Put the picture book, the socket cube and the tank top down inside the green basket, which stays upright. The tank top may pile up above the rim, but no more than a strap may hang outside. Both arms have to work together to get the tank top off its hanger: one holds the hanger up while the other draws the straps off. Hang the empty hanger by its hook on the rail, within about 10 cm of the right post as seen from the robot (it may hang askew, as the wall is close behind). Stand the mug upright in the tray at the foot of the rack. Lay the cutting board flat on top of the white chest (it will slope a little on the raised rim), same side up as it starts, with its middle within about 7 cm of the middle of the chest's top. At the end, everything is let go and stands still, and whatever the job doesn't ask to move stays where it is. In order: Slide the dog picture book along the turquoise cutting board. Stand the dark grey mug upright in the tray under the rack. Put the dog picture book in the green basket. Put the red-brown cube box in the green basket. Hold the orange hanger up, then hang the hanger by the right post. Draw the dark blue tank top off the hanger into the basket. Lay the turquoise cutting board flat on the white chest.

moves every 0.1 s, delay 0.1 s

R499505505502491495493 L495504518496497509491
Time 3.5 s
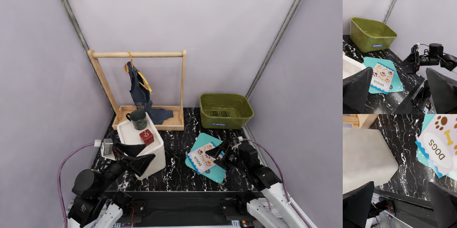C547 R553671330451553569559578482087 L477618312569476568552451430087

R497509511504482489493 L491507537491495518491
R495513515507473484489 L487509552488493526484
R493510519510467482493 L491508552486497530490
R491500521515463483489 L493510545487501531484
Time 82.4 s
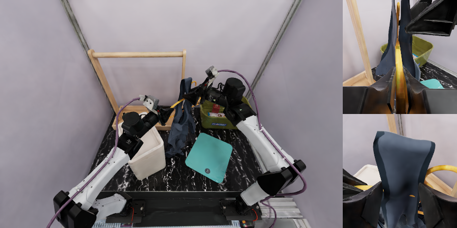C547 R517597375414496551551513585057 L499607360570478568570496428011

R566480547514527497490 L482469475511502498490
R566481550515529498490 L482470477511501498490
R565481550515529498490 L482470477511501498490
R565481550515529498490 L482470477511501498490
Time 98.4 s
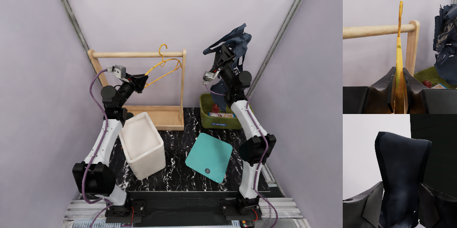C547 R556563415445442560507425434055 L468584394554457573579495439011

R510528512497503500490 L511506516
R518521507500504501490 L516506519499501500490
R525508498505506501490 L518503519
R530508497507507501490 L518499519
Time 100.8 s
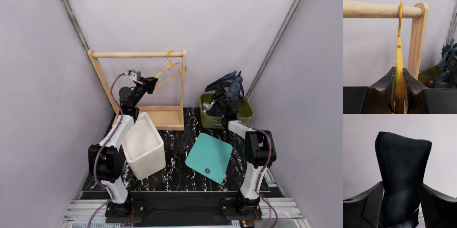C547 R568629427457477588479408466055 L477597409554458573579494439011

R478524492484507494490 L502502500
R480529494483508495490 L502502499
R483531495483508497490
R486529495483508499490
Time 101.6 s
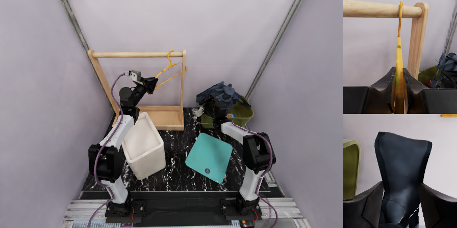C547 R556649425465511593472404501055 L478597409554458573579494439011

R530509500484515511490
R539503501487517509490
R541501501489516507490
R538498501492514505490
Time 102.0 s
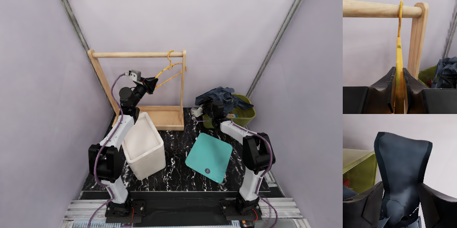C547 R558653425469521593478404515055 L478597409554458573579494439011

R536496500493513504490
R532495500494512504490
R529494500495511504490
R529493500495511504490
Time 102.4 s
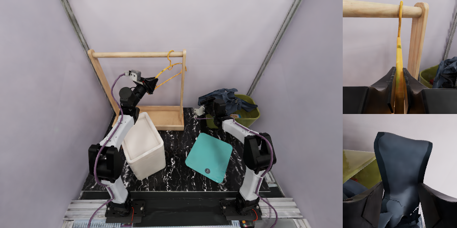C547 R563655426473526593481404521055 L478597409554458573579494439011

R529494500496511504490
R531494500496511504490
R529495500496511503490
R525494499497510502490
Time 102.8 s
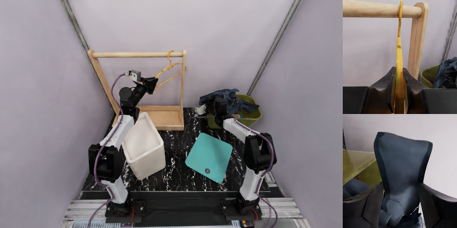C547 R565655426475528593483405525055 L478597409554458573579494439011

R522494499498509502490
R520491500499508501490
R519487501501508501490
R518485501502508501490
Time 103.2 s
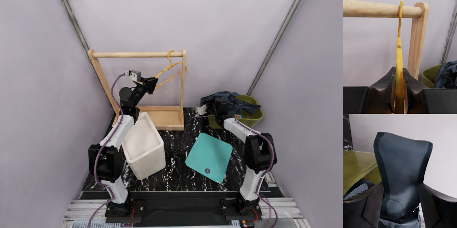C547 R567657426477533591484406530055 L478597409554458573579494439011

R517484502503507501490
R513485501503505500490
R507489500503503500490
R503491499
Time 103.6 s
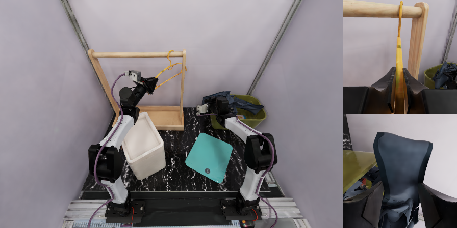C547 R570655427481532593486405529055 L478597409554458573579494439011

R502493499
R502493499
R502494499
R502495499
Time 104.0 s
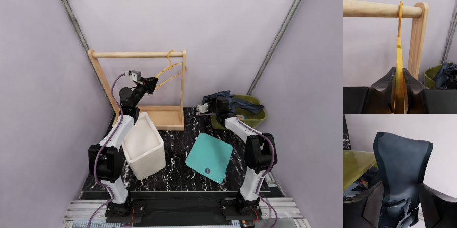C547 R570654427481531593486405529055 L478597409554458573579494439011

R502497500
R501499500
hold
R501502500
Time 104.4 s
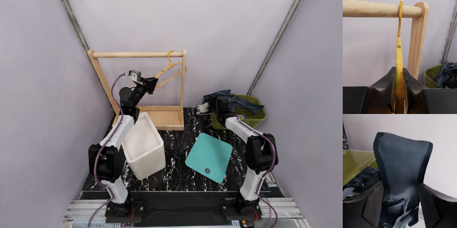C547 R571653427482530594487405528055 L478597409554458573579494439011

R501503500
R501503500
R500504500
R500504500
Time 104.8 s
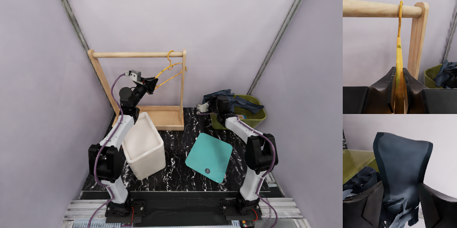C547 R571652427482529594487405527055 L478597409554458573579494439011

R500504500
R500504500
R500504500
R500504500
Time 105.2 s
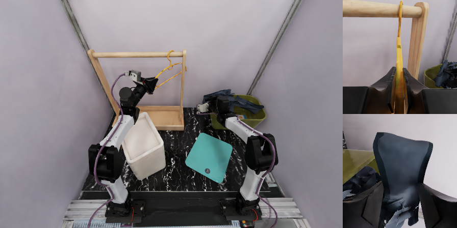C547 R571652427482529594487405527055 L478597409554458573579494439011

R501502504497504510490
R503499509496508521490
R505497513495511530490
R506498517494513535490
